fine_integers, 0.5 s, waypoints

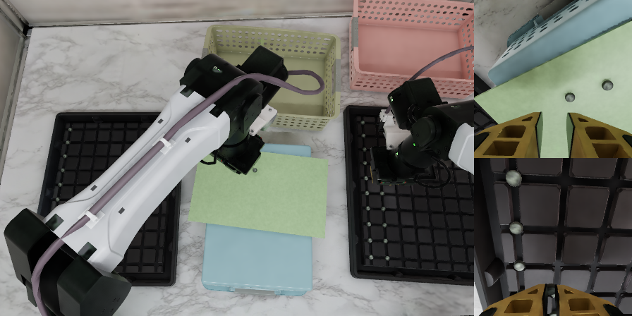R 311 -260 46, -3 -1 -100, -1 -100 1, 7. L 337 43 123, 2 -1 -100, -60 -80 -1, 18. Camera 145 32 694, 32 0 -95, -3 -100 -1
31143,-26001,4645,31321,-199,-446,734,33662,4323,12346,29786,-9981,283,1752

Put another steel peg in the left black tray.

31671,-26384,4117,31403,-1162,-165,282,33211,3401,11028,29589,-10630,-26,1770
